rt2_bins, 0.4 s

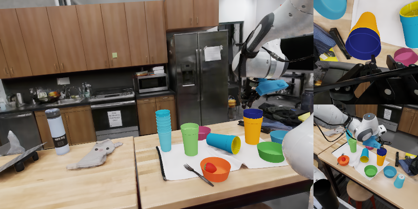R 519 -208 214, 41 -8 -91, 0 100 -8, 31. Camera -207 435 494, 94 -23 -25, -27 -96 -10

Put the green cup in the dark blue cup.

0 130 149 136 133 137 123 163
